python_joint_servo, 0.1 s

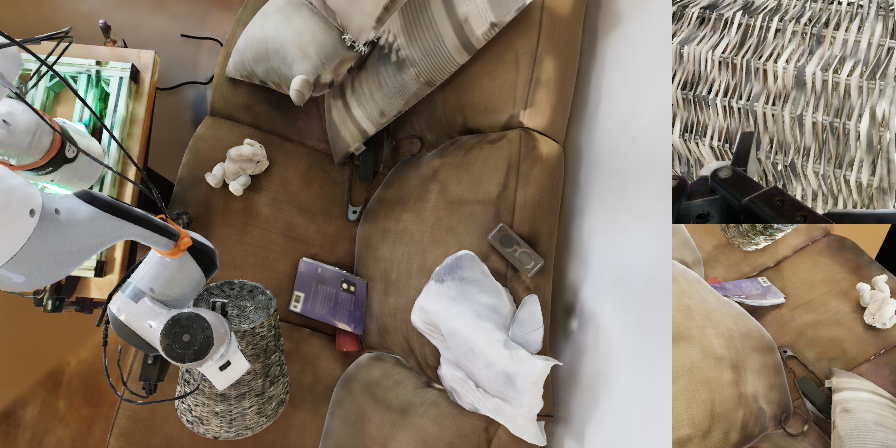R joints -31 23 -9 -133 -13 155 -27, 376 -347 468, -13 -11 -99, 1 99 -11, 88. Camera 612 -225 1406, -2 15 -99, 100 10 0
arm.servo_j([-0.544, 0.401, -0.152, -2.323, -0.222, 2.704, -0.470])
arm.gripper.move(0.088)

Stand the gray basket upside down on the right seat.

arm.servo_j([-0.710, 0.497, -0.065, -2.167, -0.090, 2.620, -0.689])
